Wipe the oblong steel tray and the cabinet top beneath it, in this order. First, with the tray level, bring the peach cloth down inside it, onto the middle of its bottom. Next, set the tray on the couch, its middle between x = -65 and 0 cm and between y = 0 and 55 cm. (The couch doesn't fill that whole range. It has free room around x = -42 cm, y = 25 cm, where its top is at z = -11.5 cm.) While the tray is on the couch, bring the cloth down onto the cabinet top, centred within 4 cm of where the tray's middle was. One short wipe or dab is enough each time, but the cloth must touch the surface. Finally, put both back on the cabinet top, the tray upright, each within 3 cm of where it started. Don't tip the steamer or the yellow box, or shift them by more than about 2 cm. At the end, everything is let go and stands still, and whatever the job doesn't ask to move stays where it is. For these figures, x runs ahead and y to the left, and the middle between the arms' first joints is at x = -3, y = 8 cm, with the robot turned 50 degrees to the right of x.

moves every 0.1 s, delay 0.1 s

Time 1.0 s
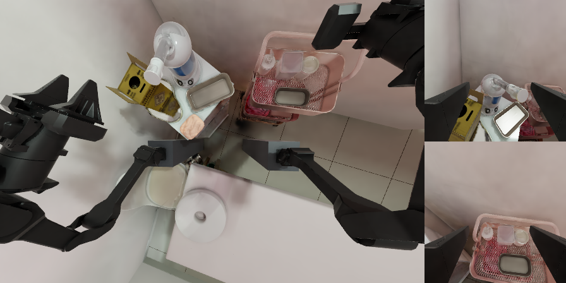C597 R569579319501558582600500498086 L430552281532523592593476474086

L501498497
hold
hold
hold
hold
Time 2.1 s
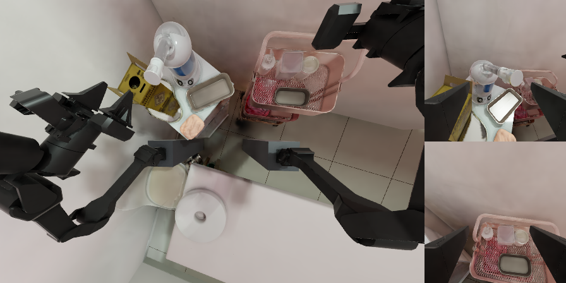C597 R569579319501558582600500498086 L443574283544540580590478462086

L544596488483518515500
L538598476484518517500
L527595469486518518500
L516587465489517518500
L507572467493515516500
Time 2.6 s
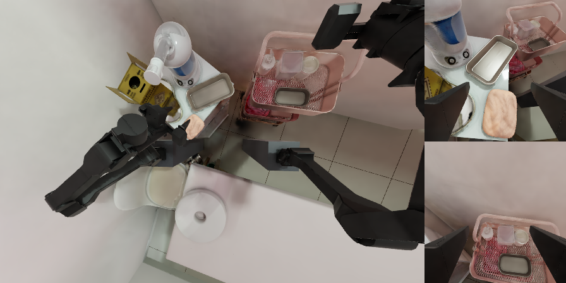C597 R569579319501558582600500498086 L460622271548572550578491439086

L501554473495511513500
L499531484497507507500
L499512493499503503500
L499503498
hold
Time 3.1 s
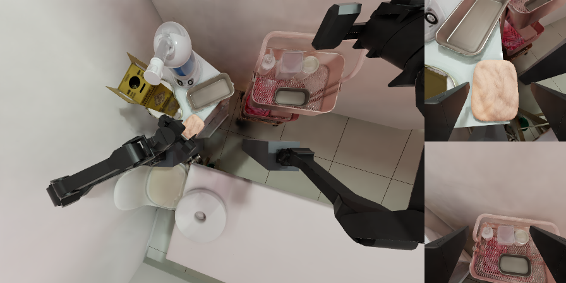C597 R569579319501558582600500498086 L459636263543580542572497431086

hold
hold
L498505500
L496510500
L495513501500499500500
L495513500
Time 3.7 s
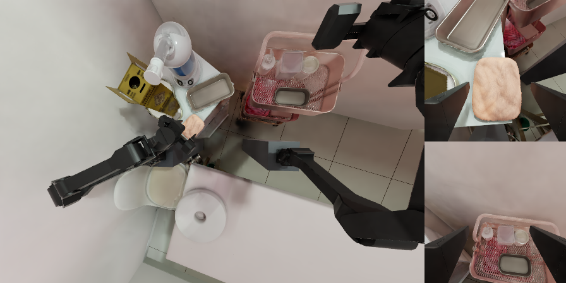C597 R569579319501558582600500498086 L458639264543580542573497431086

L497513500
L499513501
L501511501
L500511500
L500510500
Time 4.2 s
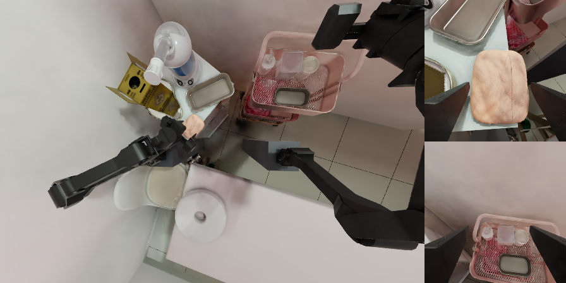C597 R569579319501558582600500498086 L457645264543579543573497432086

L500511501
L500506501500500500481
L498501502500500500481
L498499502500500500480
hold
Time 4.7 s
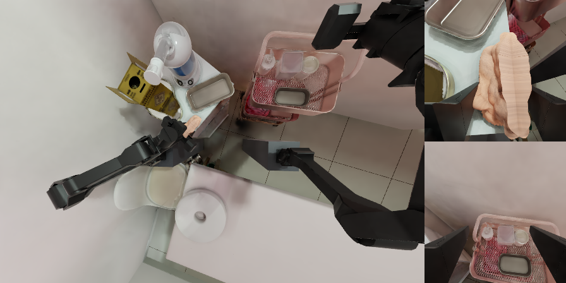C597 R569579319501558582600500498086 L457648265543579543573497432061

L500498501500500500493
L500498500500500500505
L500495500500500500504
L500495500
L500493501
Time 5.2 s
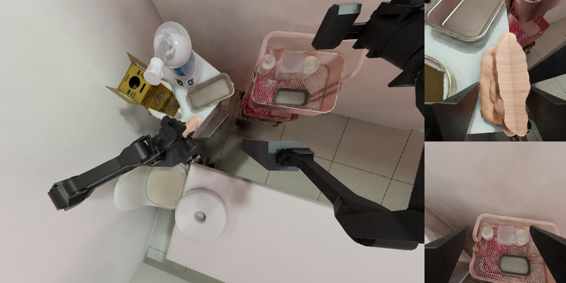C597 R569579319501558582600500498086 L457646265543580543573497432063

L500493500
L500495500500500500463
L501497500500500500463
L500499500500500500460
L499501500500500500472
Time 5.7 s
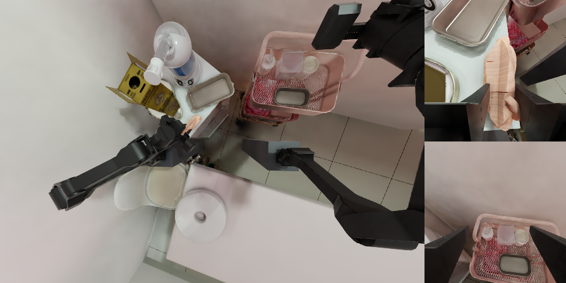C597 R569579319501558582600500498086 L457644265543579543573497432021

L499501500500500500479
L500501500500500500481
L500501500500500501481
L500501499500500500481
hold
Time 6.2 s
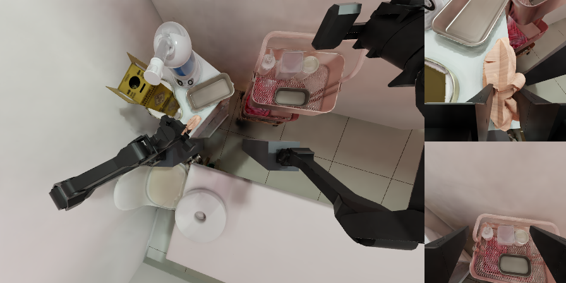C597 R569579319501558582600500498086 L457644265543579543573497432020

hold
hold
hold
L500497500
L500495500
L501485500503504498490
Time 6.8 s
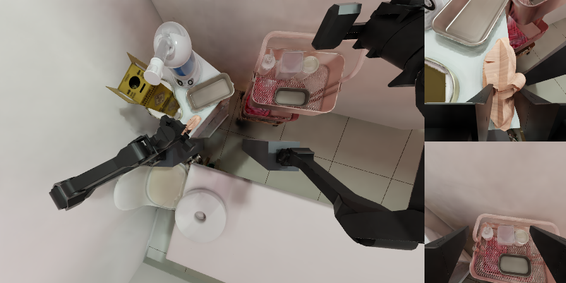C597 R569579319501558582600500498086 L457644265543579543573497432019

L504474501506507494490
L507469501507509492490
L509468501507508492490
L506480500505505495490
L503492500502502498490
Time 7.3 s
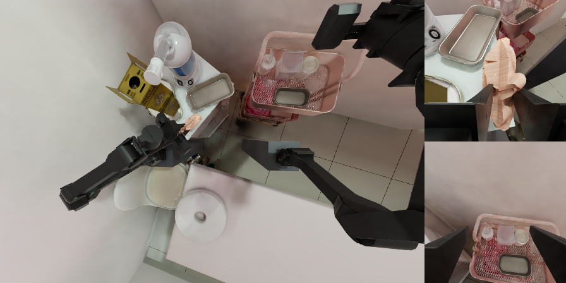C597 R569579319501558582600500498086 L459631265555571544564497424019

L501498501
hold
L500498501
L500498500
hold
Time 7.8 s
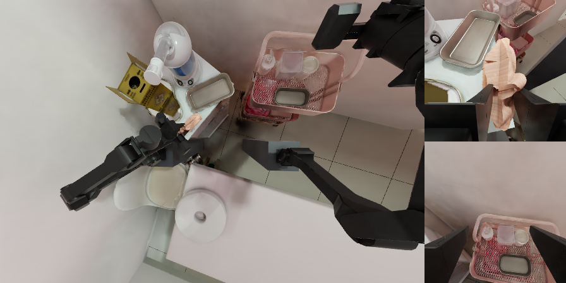C597 R569579319501558582600500498086 L459631265556571544565497424019

hold
hold
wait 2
L501498502
L504495506501499501490
L507493512501498502490
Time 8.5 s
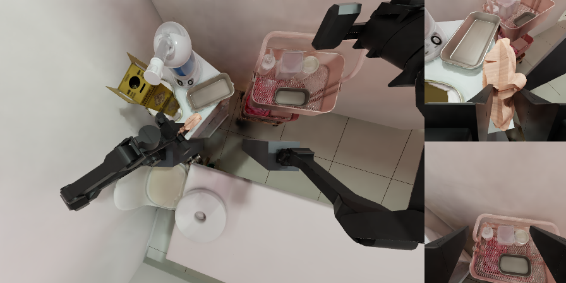C597 R569579319501558582600500498086 L460630266556570545565497424019

L511490518501498503490
L514489525502497504490
L518489530502497504490
L521492535502496505490
L523496538502496505490
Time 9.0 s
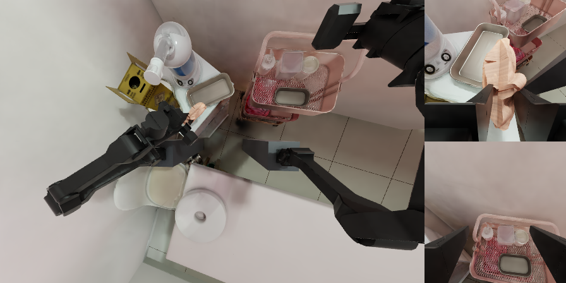C597 R569579319501558582600500498086 L466626277549572548568503427019

L524501540502496505490
L523505541502496505490
L521509539501496505490
L518512535501497505490
L514513531501497504490
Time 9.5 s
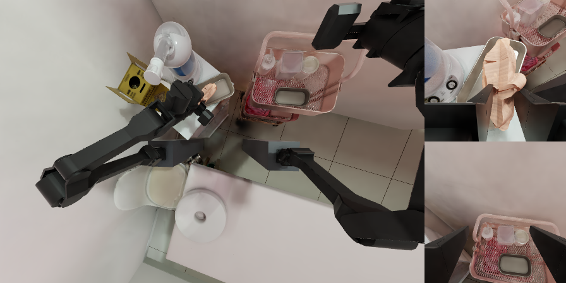C597 R569579319501558582600500498086 L479629298539575554573511432019

L510512523501498503490
L506508514
L503503505
hold
hold
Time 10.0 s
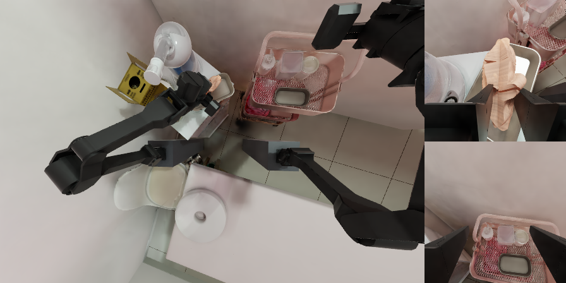C597 R569579319501558582600500498086 L482632304536575555573514434019

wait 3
L500503500
L500504500
L500505500
L500505500
L500503500
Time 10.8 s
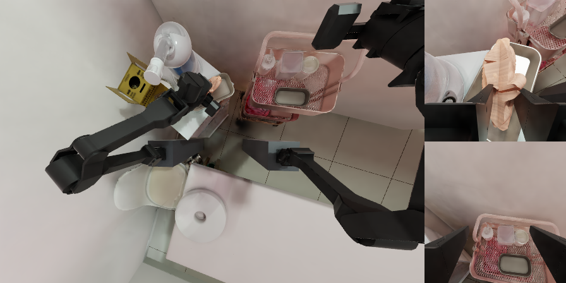C597 R569579319501558582600500498086 L482634304536575555573514433019

L500503500
L501504500
L500505500
L500505500
L500503500
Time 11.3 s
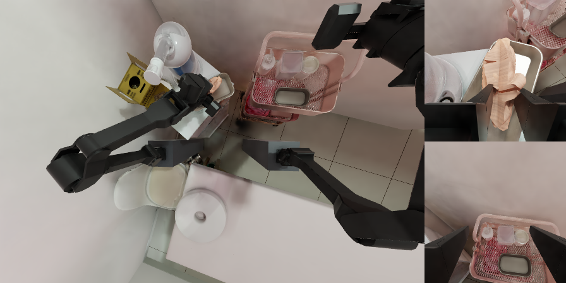C597 R569579319501558582600500498086 L482636304536575555573514433019

L500503500
L501503500
L500505500
L500505500
L500504500
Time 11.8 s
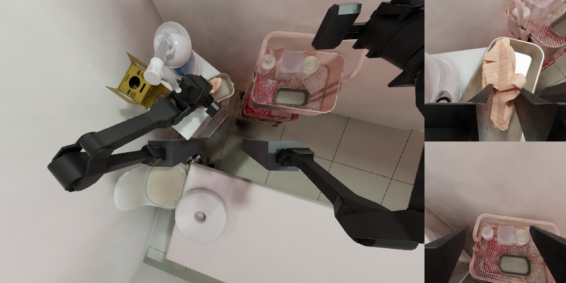C597 R569579319501558582600500498086 L482638304536575555573514433019

L500504500
L500504500
L500505500
L500505500
L500504499
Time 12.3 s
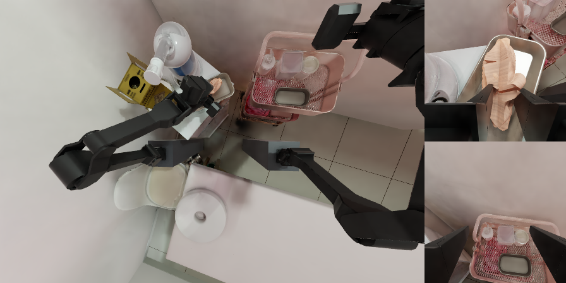C597 R569579319501558582600500498086 L483640304536575555573514433019

L499503499
L500504500
L500504501
L500505500
L499503499
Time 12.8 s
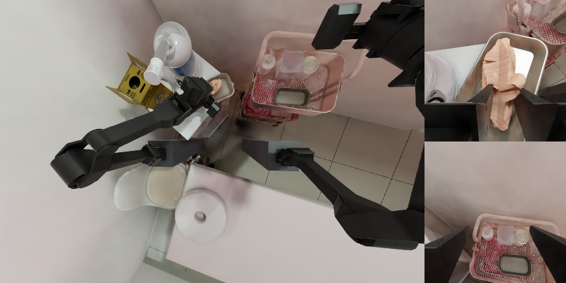C597 R569579319501558582600500498086 L483641304536575555573514433019

L500504499
L500504500
L500505500
L500504500
L500503499
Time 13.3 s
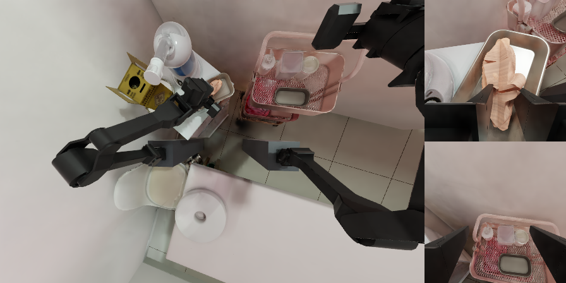C597 R569579319501558582600500498086 L483643305536575555573514434019

L500504499
L500505500
L499506499
L498507499
L499505498
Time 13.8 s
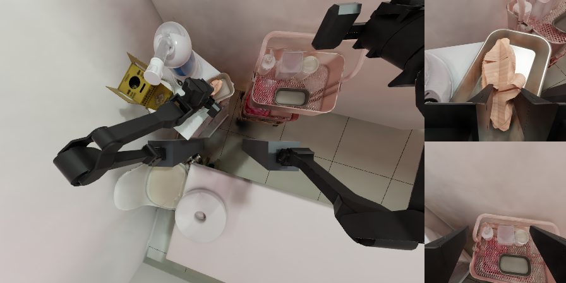C597 R569579319501558582600500498086 L483644305536574556574514434019

L500500500500500500490
hold
hold
hold
L494485488500500499490
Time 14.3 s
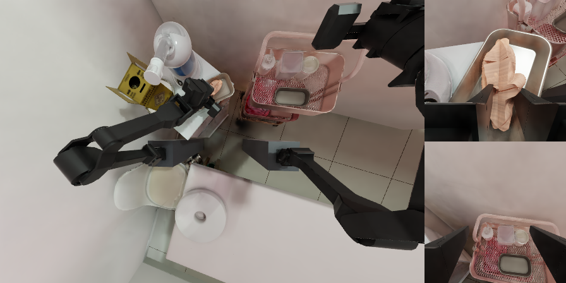C597 R569579319501558582600500498086 L483644305536574556574514434019

L488470475499501498490
L484464464499503497490
L483465461499503495490
L481468459499503495490
L481467459499503494490
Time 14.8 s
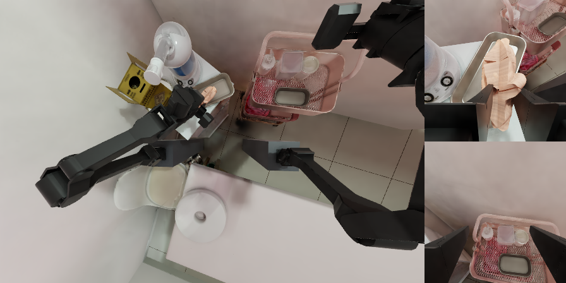C597 R569579319501558582600500498086 L476630291542574554572510431019

L481468458499503494490
L481468458499504494490
L481467459499504495490
L481466460499503495490
L482467460498503494490
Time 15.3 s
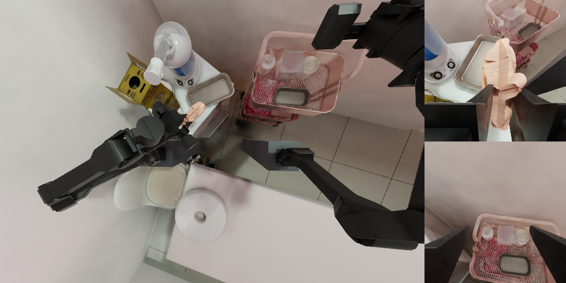C597 R569579319501558582600500498086 L465612268552570548567501426019

L481468460498503494490
L489481477499501497490
L496493493
hold
hold
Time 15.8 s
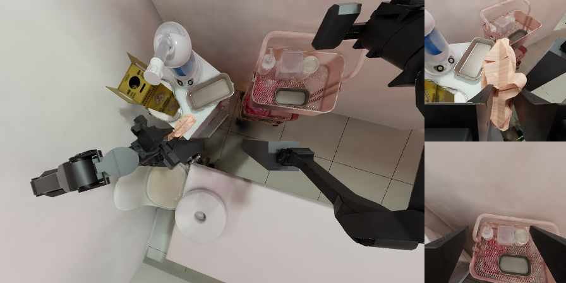C597 R569579319501558582600500498086 L460603258557567547566496425019

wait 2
R499501500
R496503502500500502500
R492507504499501505500
R486509505499502507500
R481513506498502509500
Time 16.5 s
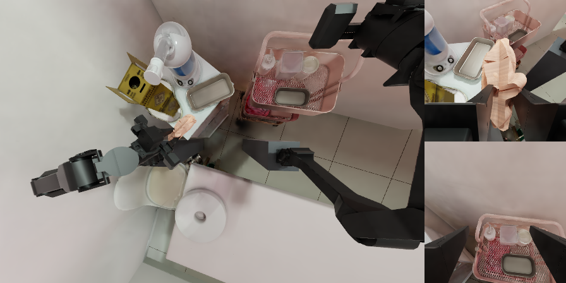C597 R567581320499558582600504498086 L460603258557567547566496425019

R477516506498503511500
R474519506498503513500
R469521506497503514500
R466524504496504515500
R463525502495505517500
